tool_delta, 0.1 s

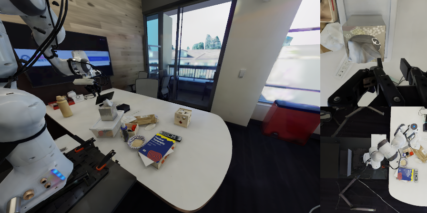R -550 297 852, 0 98 20, -100 0 1, 36. Camera 655, 0 44 90, 100 1 0

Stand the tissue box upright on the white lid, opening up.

done
